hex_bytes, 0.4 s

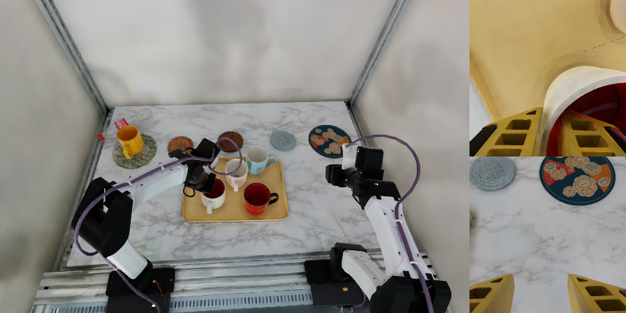R 343 736 460, -2 72 69, 100 0 3, 39. L -100 815 444, 7 96 27, 95 2 -32, 8. Camera 897, 1 82 57, 100 -1 0

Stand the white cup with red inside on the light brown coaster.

8008008008008008009678068008057FE7F5800FFF
